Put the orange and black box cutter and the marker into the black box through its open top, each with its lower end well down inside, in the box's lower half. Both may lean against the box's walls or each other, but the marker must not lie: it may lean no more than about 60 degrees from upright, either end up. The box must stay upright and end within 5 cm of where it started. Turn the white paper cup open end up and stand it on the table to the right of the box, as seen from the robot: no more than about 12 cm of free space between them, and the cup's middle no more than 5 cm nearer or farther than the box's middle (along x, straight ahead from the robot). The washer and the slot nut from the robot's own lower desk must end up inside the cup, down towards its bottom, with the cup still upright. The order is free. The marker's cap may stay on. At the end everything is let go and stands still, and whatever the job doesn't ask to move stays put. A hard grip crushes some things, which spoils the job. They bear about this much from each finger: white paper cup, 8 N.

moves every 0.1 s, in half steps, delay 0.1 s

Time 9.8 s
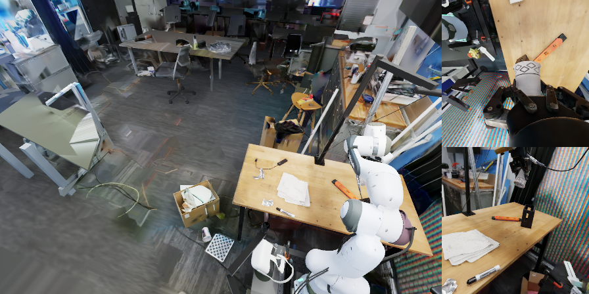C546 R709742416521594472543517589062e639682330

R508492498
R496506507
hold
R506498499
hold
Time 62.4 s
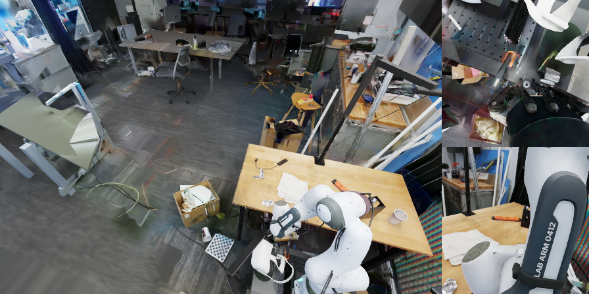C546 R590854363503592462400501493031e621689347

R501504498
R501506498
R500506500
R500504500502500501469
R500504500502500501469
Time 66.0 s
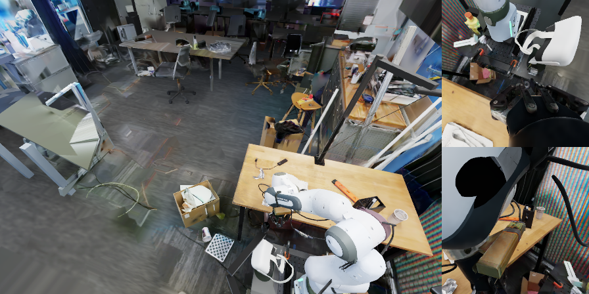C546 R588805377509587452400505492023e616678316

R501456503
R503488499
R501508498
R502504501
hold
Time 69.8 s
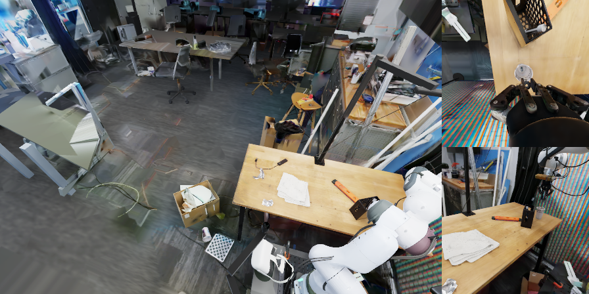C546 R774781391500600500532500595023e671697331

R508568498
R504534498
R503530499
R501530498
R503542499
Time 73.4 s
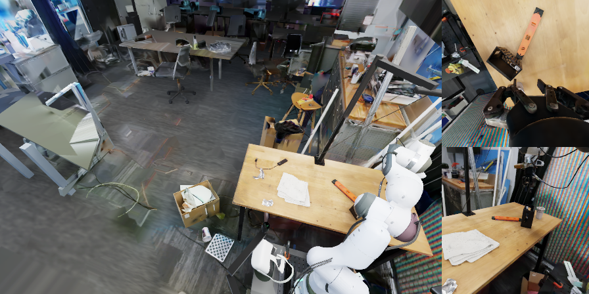C546 R749766420498599490562509578060e665698343

R464528544497514493500
R464534544497514493500
R465538542497512493500
R467540540494512494500
R467544540495512492500
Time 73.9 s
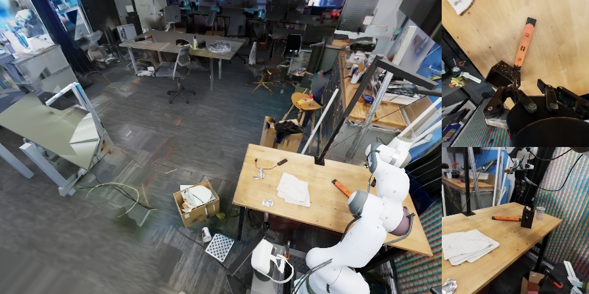C546 R739775431501599487571508570060e661700348

R469544540497512493500
R469542540497512493500
R470540538497512493500
R470542542497510493500
R469542540497510493500
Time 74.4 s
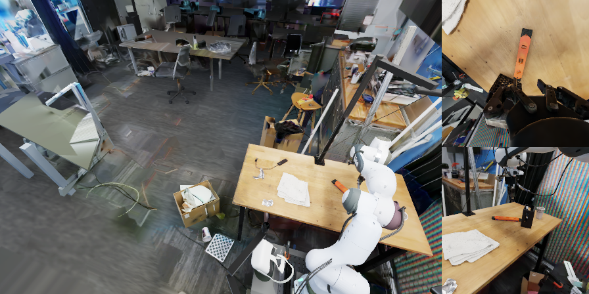C546 R729786442505599484578506562060e659704354

R472542539497512493500
R471542541497512491500
R484524525499506494500
R486520522498506496500
R490518520499508497500
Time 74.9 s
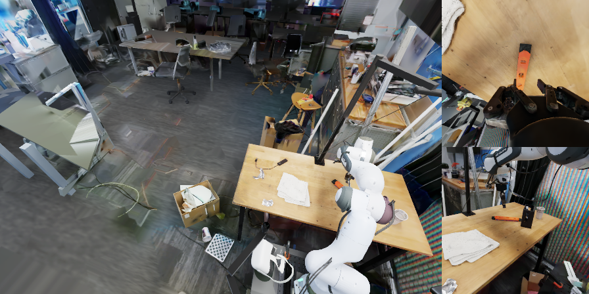C546 R722796450509598481583503555060e657709360

R481526526498508496500
R486518517
R495508511
R496508509499504497500
R491514513
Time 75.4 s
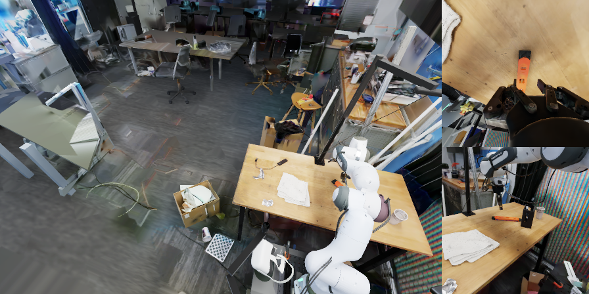C546 R718800454510597480586502551060e656712363

R493512514499504497500
R498506511
R497506508499504497500
R495510508
R495510508
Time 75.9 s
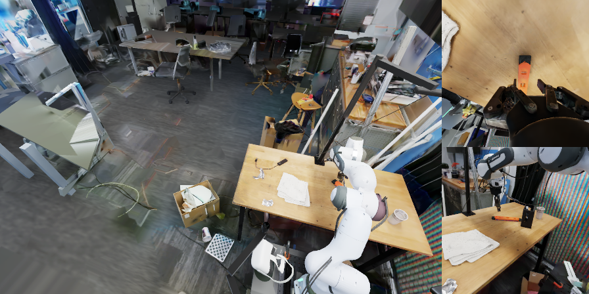C546 R716803457511597479587501549060e656714365

R501504506
R503498502
hold
hold
hold
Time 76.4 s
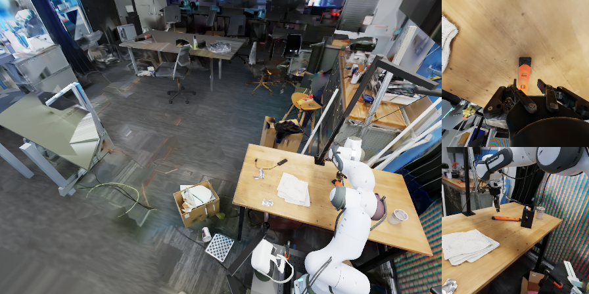C546 R715804458511597479587500549060e655715366

R506522494
R510544488
R514558485
R512546489
R507530493
R502516497
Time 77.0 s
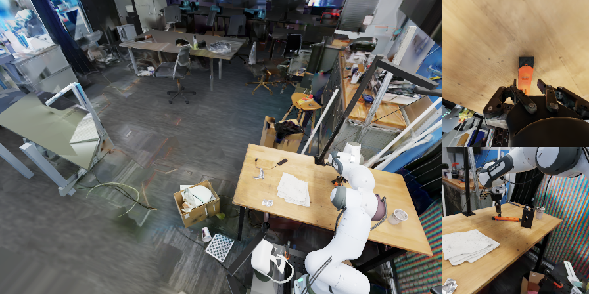C546 R717814455511597479587501549060e657716366

R502518497
R502516497
R505518496
R504516498
R504514498
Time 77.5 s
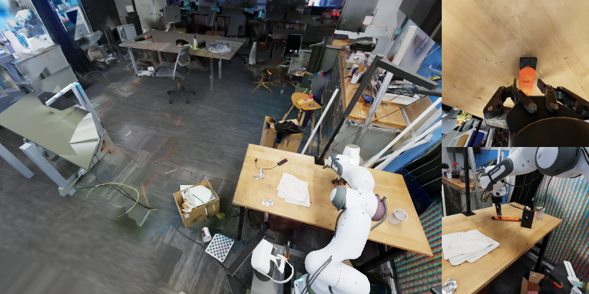C546 R718818454511597479587501549060e657717367

R501514498
R504512498
R503508499
R503504499500498500460
R502502501500498500460
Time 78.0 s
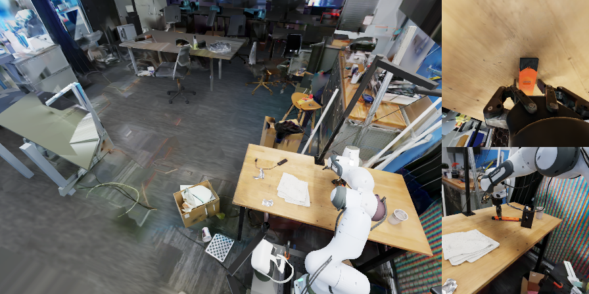C546 R718821454511597479587501549059e657718367

R500502500500500500460
R500502500501500498460
R500502500500500500460
R500502500500500500460
R500502500500500500460
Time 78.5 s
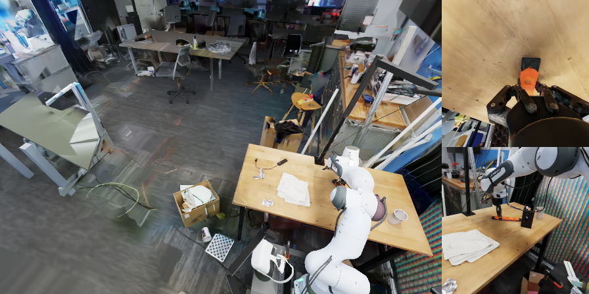C546 R718821454512597479587500549041e657717367

hold
R500478500
R500456500
R498446499
R498456499
R498458499
R500442500
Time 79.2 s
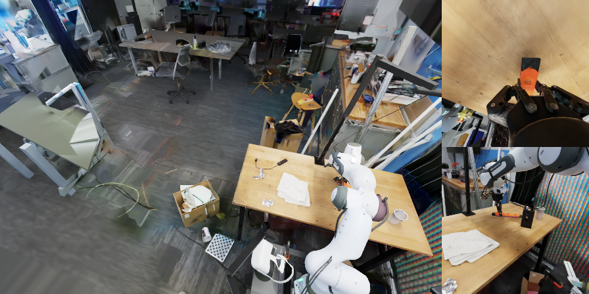C546 R718812454512597479587500549041e656714365

R498438499
R498456499
R500454500
R500430500
R498404499
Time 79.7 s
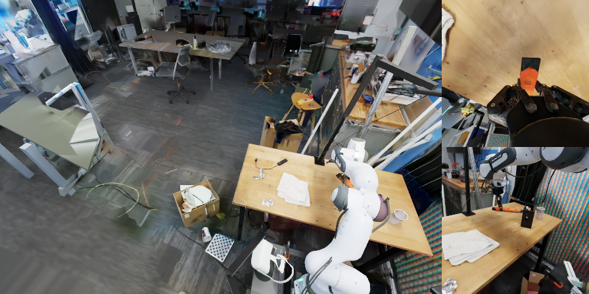C546 R719800454512597479587500549041e656712364

R497406498
R499450502
R500484500
R500504500
hold
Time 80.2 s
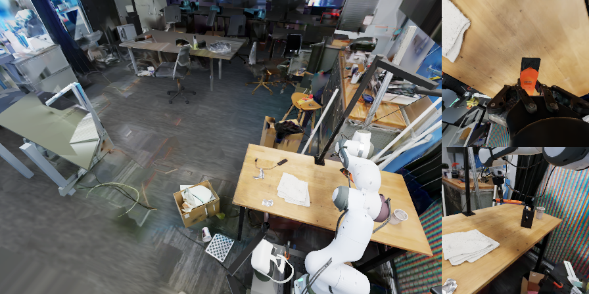C546 R718787454511597478587501549041e655710362

R500492500
R500494500
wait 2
R497494498e498494496
R494486494506500506490e496484488
R492472487511500512490e493466474
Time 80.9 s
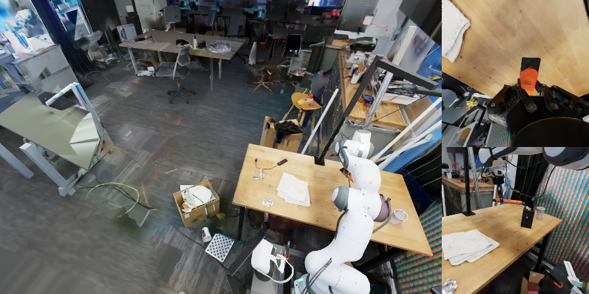C546 R718785454511597479587501549041e654709361

R492458480518500516490e489452459
R489448473521500519490e482442447
R486440467529502521490e478434435
R489430462535504523490e472430422
R492422457542506523490e468430410
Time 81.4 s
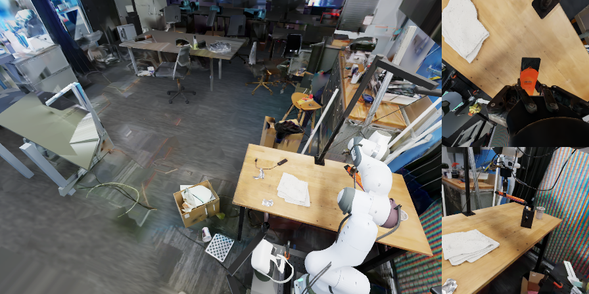C546 R716772448494600499587505549041e651697349

R495416453548508525490e465436403
R498414451552512522490e463442397
R506410444556516520490e461450391
R509412442557518518490e460460390
R514420435557520516490e462470394
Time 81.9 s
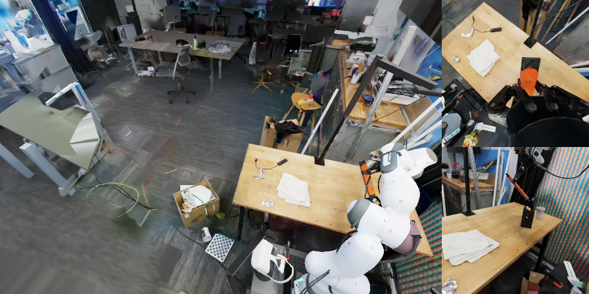C546 R717747435478586545591503541041e643682324

R517428434553520513490e465480400
R513438439549520513490e471488405
R513450447543518511490e478496416
R513464454533516507490e479500436
R509478468524512506490e485502454
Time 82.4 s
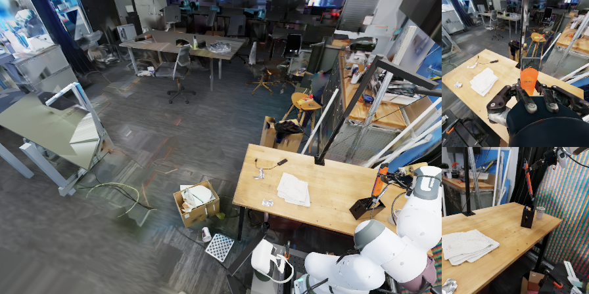C546 R722730418480555581597500524041e635678301

R505488482512508503490e491502473
R503496495e497500491
hold
R499502504
hold
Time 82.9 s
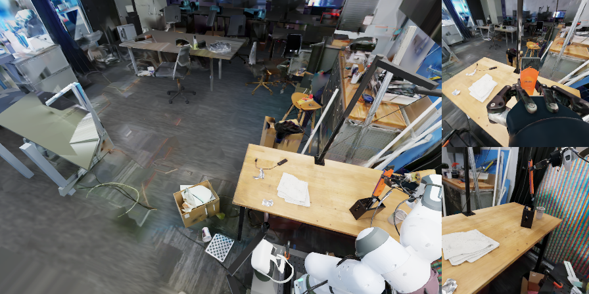C546 R723727414483548586598500519041e633678295

hold
hold
hold
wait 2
R500526500
R500554500
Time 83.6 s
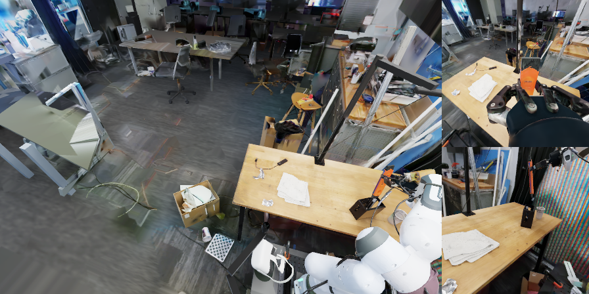C546 R723728414483548586598500519041e633678295

R500574500
R500570500
R499566502
R499568502
R502570501
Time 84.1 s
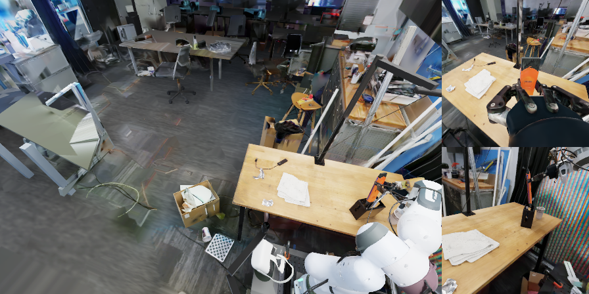C546 R722746414483549586598500519041e636678299

R502568501
R502566497
R502568494
R501538496
R499532497
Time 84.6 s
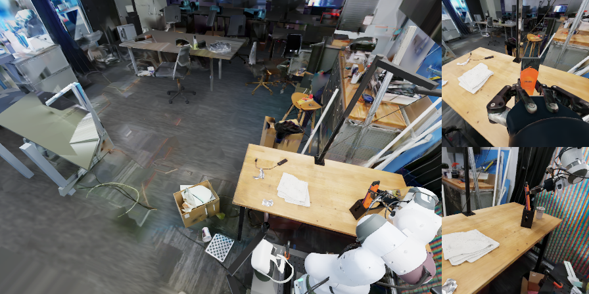C546 R723764413484549586598500519041e639678307

R499530497
R500544493
R499526497
R501512498
R501514498
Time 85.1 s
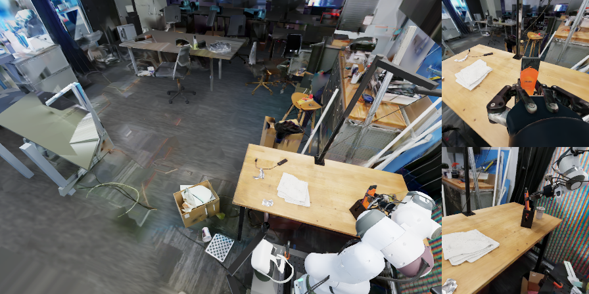C546 R723772412483549586598500519041e642679311

R499520497
R498518499
R500512500
R501512498
R500514500
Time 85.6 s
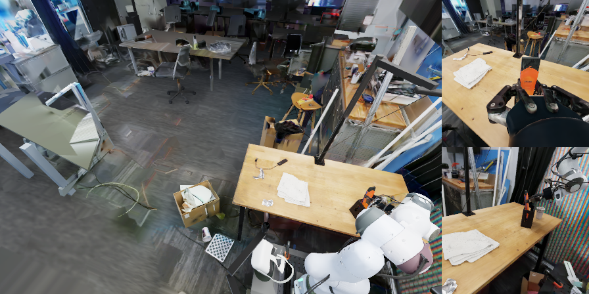C546 R723776412483549586598500519041e643679313

R498512499
R498504499
hold
hold
hold
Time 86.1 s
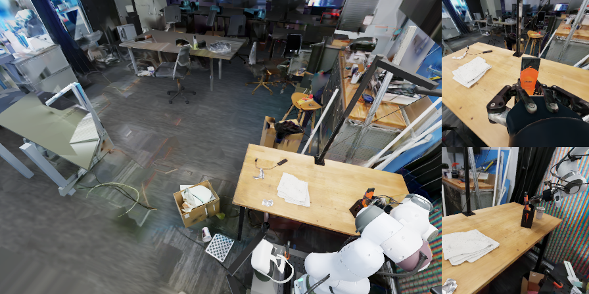C546 R723779412483549586598500519041e643680315

R500496500503500499518
R500498500503500499518
R500500500502500501518
R498502499500500500511
R506482473
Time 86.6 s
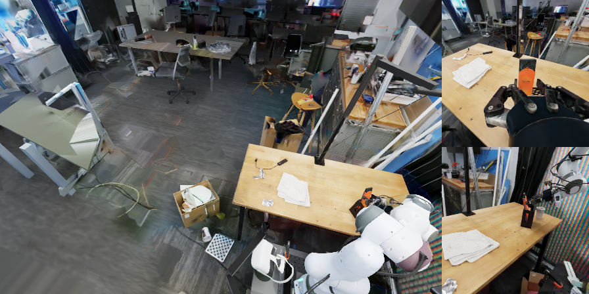C546 R723778412483547586598500519058e643680314

R511462447
R513434425500500500529
R508426422501498503529
R504424450499498502526
R501422472499500502516
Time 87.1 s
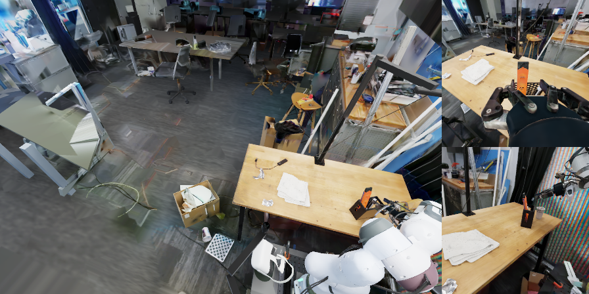C546 R726764397484547587598500519076e639678301

R501454496497500501507
R501490498
R500512500
hold
hold
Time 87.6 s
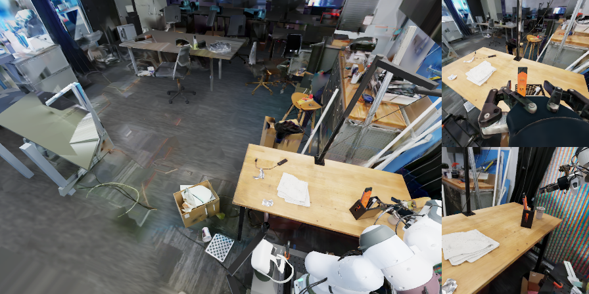C546 R726757395483548586598500519088e636678296

hold
hold
hold
hold
hold
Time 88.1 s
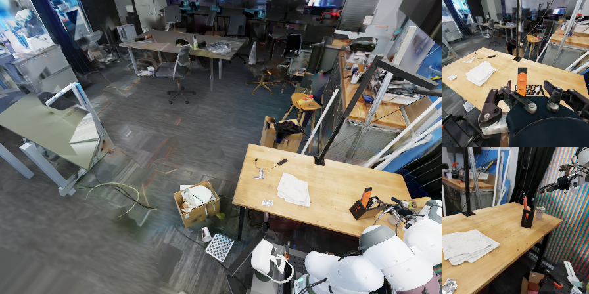C546 R726757395483548586598500519088e636678295

hold
hold
hold
hold
hold
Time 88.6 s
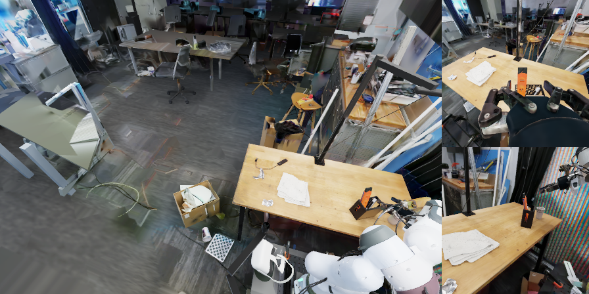C546 R726757395483548586598500519088e636678296

hold
hold
hold
hold
hold
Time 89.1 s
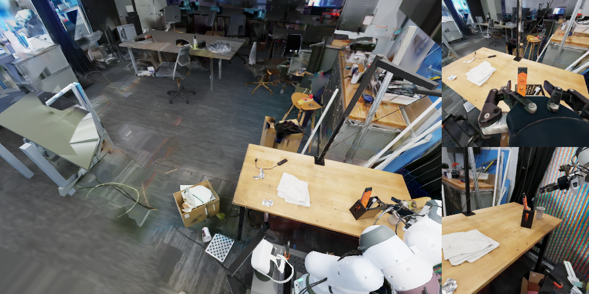C546 R726757395483548586598500519088e636678296

done
